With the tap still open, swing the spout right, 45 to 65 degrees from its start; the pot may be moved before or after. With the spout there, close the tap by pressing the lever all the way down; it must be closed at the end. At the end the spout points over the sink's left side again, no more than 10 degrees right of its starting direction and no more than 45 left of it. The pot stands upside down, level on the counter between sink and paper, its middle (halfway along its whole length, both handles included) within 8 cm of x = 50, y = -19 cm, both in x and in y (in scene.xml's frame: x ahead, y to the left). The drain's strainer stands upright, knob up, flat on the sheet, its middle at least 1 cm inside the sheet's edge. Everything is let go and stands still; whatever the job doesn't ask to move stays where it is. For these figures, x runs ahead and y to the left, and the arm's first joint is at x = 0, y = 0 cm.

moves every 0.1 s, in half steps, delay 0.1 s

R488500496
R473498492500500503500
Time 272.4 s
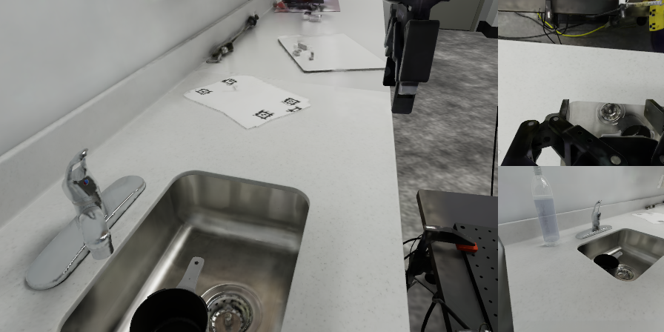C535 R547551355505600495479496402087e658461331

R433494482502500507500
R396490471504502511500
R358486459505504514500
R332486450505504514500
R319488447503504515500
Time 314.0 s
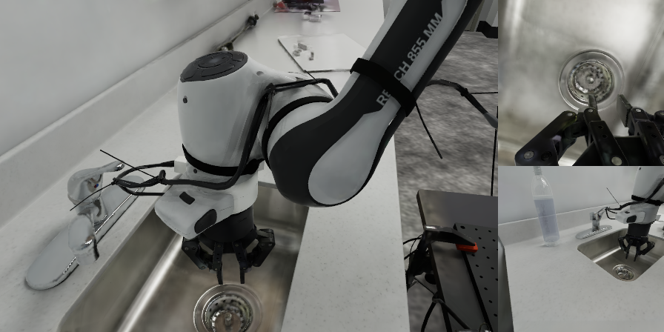C535 R494623341503600501600497504030e581481353

R474554495498498506500
R477528497498498506500
R478512499500500507500
R479502501500500507500
R482500501
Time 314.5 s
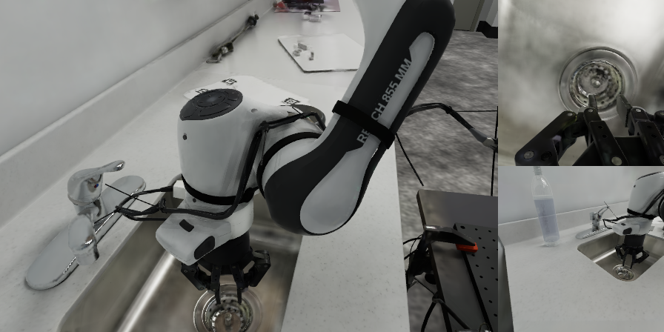C535 R493630340503600500600497505030e577486354

R483500502
R486502502
R489502501
R492502501
R496502499
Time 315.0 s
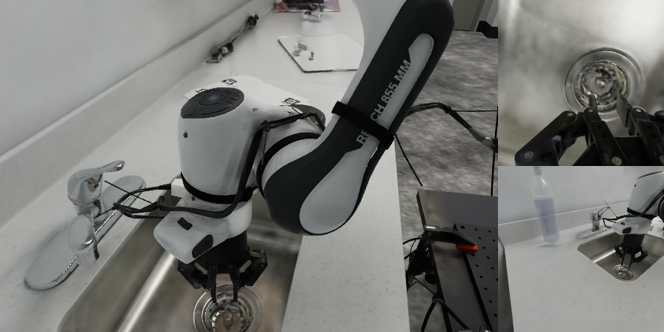C535 R491630340500600500600500505030e576486354

hold
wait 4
R502510501
R502522501
R502536501
R502546501
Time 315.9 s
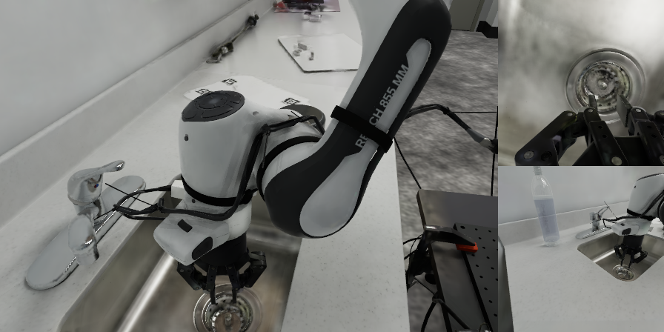C535 R491631340500600500600500505030e576487354

R500546500
R498542499
R496536499
R496530499
R496528499
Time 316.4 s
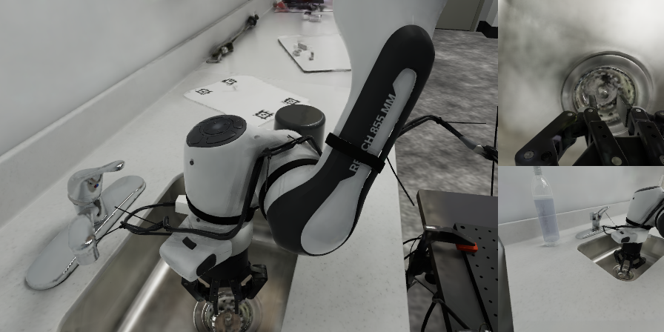C535 R491640340500600500600500505030e572492355

R496526499
R497528500
R497528500
R497526500
R497524500
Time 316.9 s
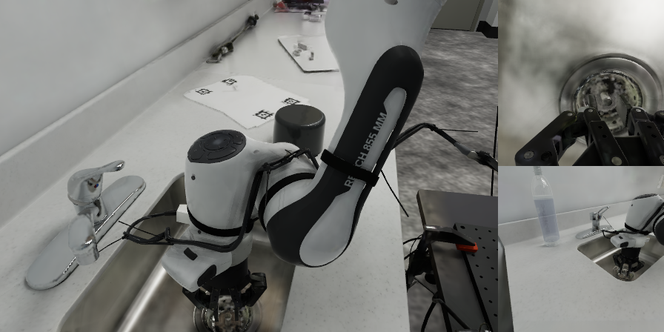C535 R491645340500600500600500505030e570495355

R496516499
R496510499
R496504499
hold
hold
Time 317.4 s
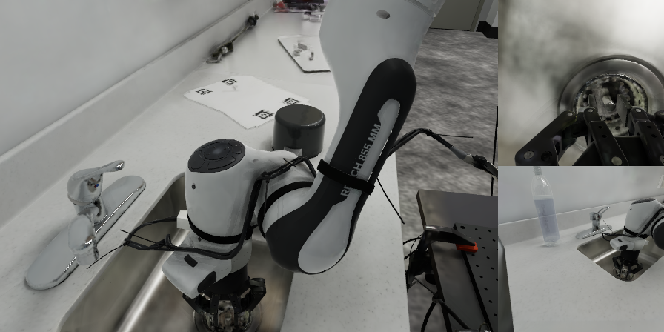C535 R491647340500600500600500505030e568497355

hold
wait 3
R502500501500500500470
R502498501500500500470
R501498498500500500472
R498498499500500500481
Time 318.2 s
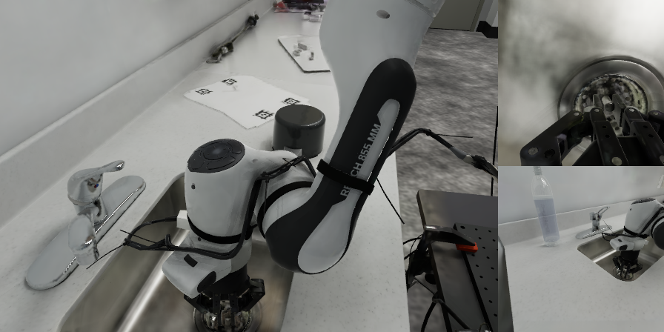C535 R491647340500600500600500505016e569497355

R493496500500500500487
R493496500500500500487
R493484500500500500487
R493470500
R494450501
R493428502
R497390510
R498360519
R504328528
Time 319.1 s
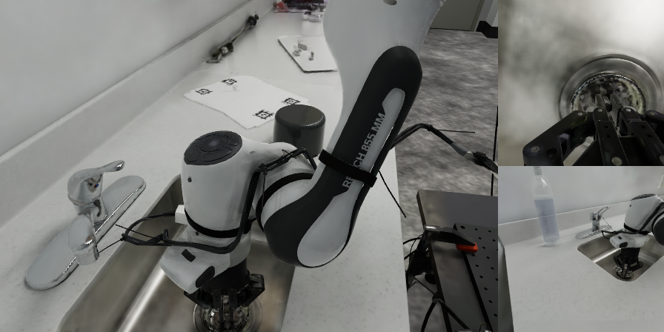C535 R491640341501600501600499504013e572492355

R512312537
R532308544
R551316542499496494490
R559332555498498493490
R562344567498500493490
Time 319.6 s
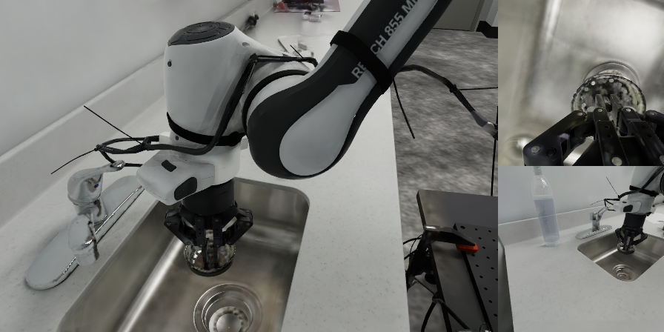C535 R486610348497600501600503502013e585479355

R560370599496506492490
R558392622496510492490
R552424643496514492490
R543446654495518494490
R534462660493520492490
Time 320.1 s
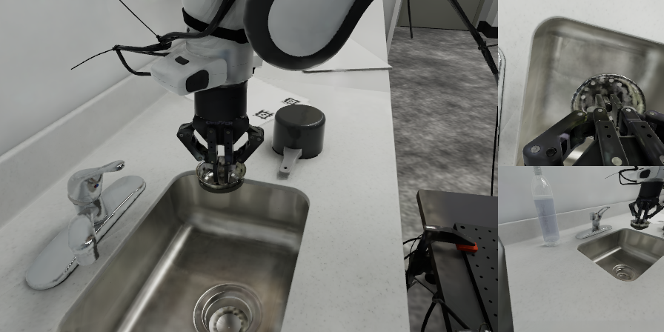C535 R491587374497600503600503492013e598469355

R527468659492520494490
R522470658489520494490
R515472655489520494490
R515480655488520496490
R515488655488522496490
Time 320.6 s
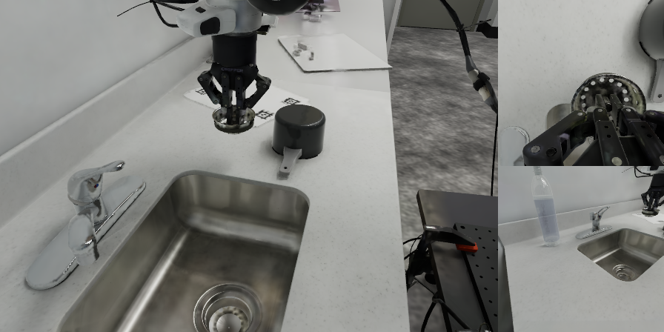C535 R495581405498600505597503476012e599471361

R519500656488524496490
R522508658487524497490
R525516658487524497490
R528522655486526499490
R526526643487524500490
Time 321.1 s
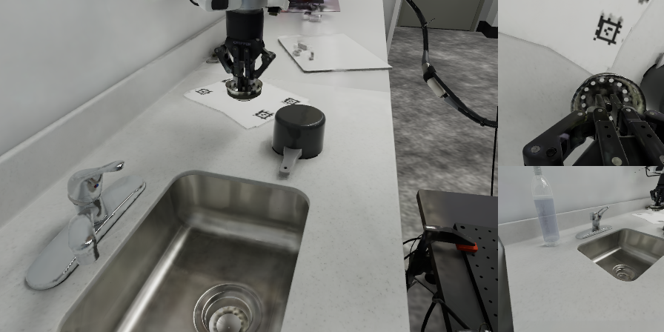C535 R500580438500600506591502458012e596478372

R523526631487522500490
R516530601487518500490
R509534577487514500490
R502552544487508500490
R498568519489504501490
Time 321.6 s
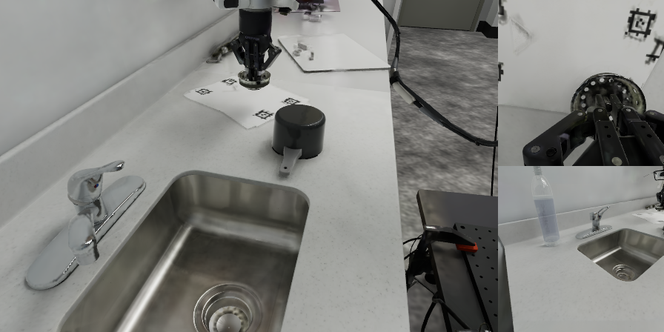C535 R505585462501600505584502445012e593488382

R496568499489502501490
R495560494490500503490
R494546495492500504490
R494534495492500504490
R495528496492500504490
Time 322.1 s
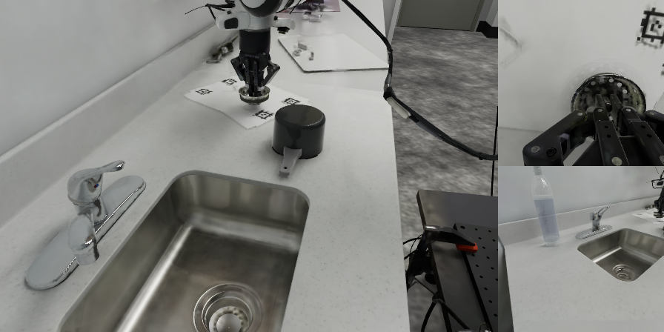C535 R505596464502600503583500444012e590494386

R496524495493500502490
R496518495495500504490
R496512495495500504490
R498506496495500504490
R499502494495500504490
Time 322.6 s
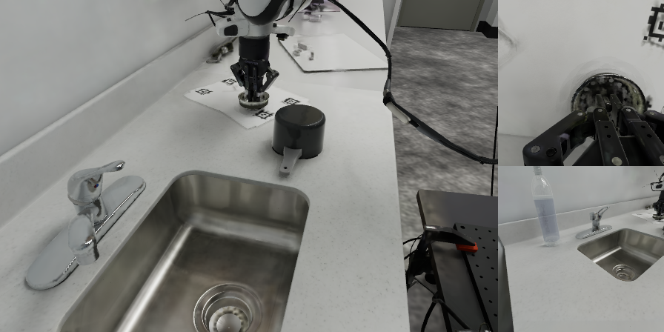C535 R505600464502600502583500444012e590495387

R499502494495500504490
R499502494493500502490
R499502494493500502490
R501502496
hold
hold
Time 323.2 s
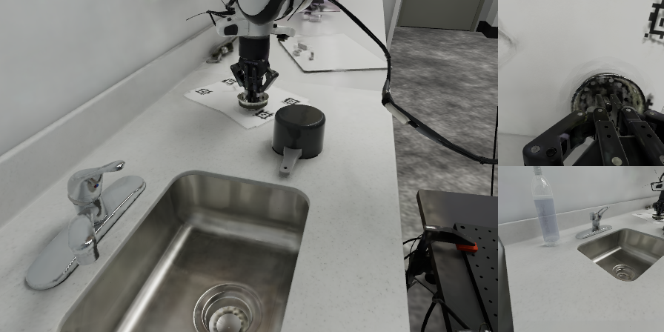C535 R505600463500600501582500443012e590495387

hold
hold
hold
hold
hold
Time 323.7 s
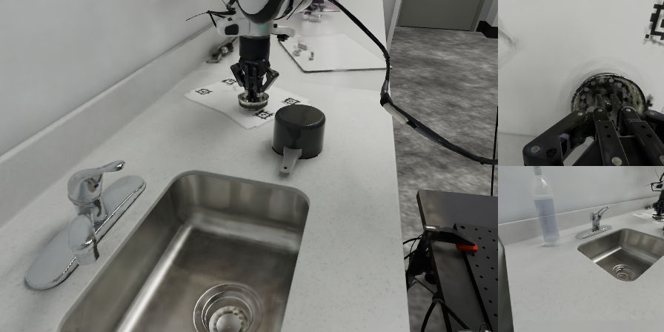C535 R505600463500600500583500444012e590496388

hold
R500500497500500500516
R500500497500500500516
R500500497500500500516
R500500500502500501508
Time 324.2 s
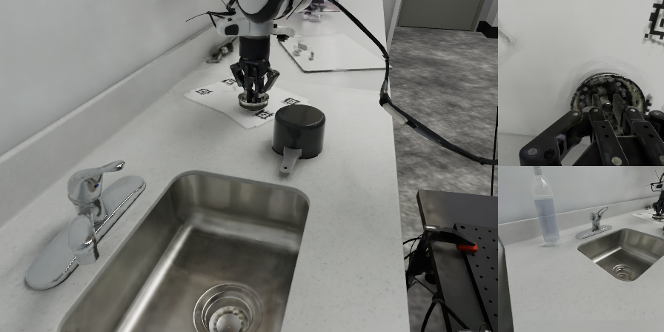C535 R505600463501600499583499444024e590496388

R500488500
R502478501
R502460501
R503444500
R510432493
R518426483
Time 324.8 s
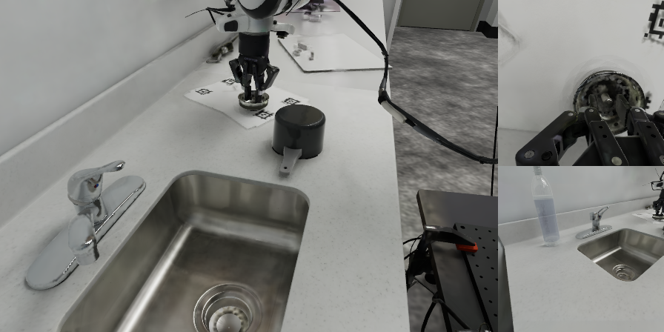C535 R504597463500600500583500444028e590495387

R536422467500500500540
R552420452498500499540
R562428442498500499540
R567432438500500497540
R559448447501500498539
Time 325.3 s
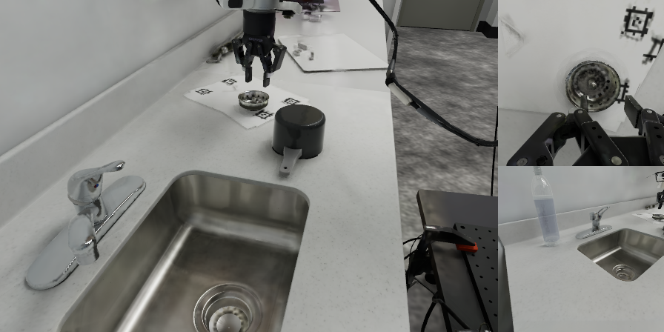C535 R508583459500600499583500444057e595486383

R551462453501500498531
R538480466500500500522
R528490476500500500514
R522496484500500500505
R517498488
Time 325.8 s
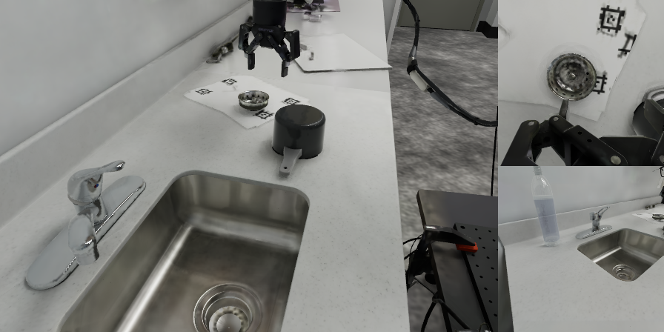C535 R513579455501600499583499445087e599480378

R514496488
R513494490
R510492493
R508494496
R503496500
